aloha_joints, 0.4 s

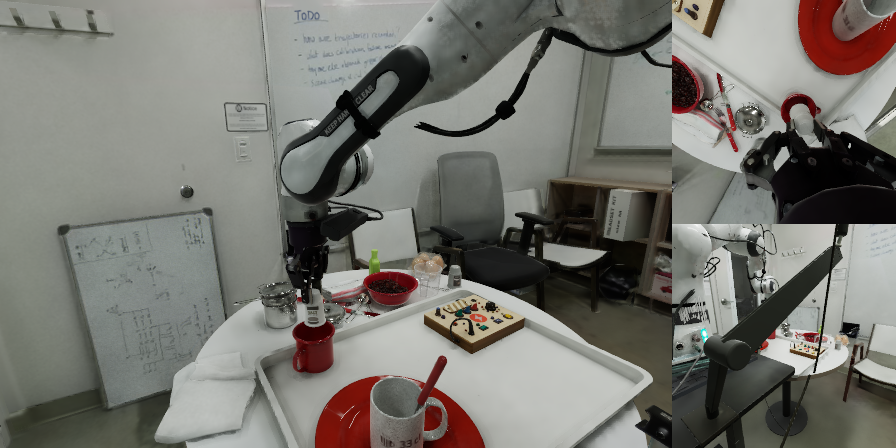R joints 9 60 16 -73 -19 130 -6, 691 257 168, -1 -1 -100, -58 81 -1, 34. Camera 119 489 480, 86 -44 -26, -47 -88 -4
[0.151, 1.051, 0.284, -1.280, -0.326, 2.270, -0.108, 0.40]

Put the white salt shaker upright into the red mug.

[0.174, 1.183, 0.261, -1.198, -0.330, 2.336, -0.115, 0.01]
